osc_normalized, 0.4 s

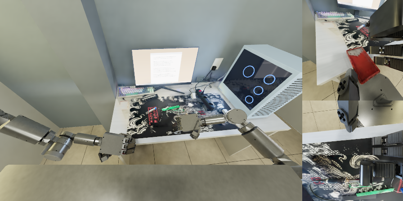R 388 -244 37, 4 -28 -96, -59 -78 21, 59, tips -60 -58 142, -74 -124 141, -51 -145 139, -5 -90 65. L 298 160 54, 44 8 -90, 27 -96 5, 55, tips -57 77 133, -71 149 129, -37 149 126, -11 105 32. Base. Camera 57 -1 696, 69 -1 -72, 0 -100 1

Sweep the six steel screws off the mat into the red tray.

[0.000, 0.000, 0.000, 0.000, 0.000, 0.000, 0.01, 0.000, 0.000, 0.000, 0.000, 0.000, 0.000, 0.000, 0.000, 0.000, 0.000, 0.000, 0.000, 0.000, 0.000, 0.000, 0.000, 0.000, 0.000, 0.19, 0.000, 0.000, 0.000, 0.000, 0.000, 0.000, 0.000, 0.000, 0.000, 0.000, 0.000, 0.000, -0.030, -0.074, 0.000]
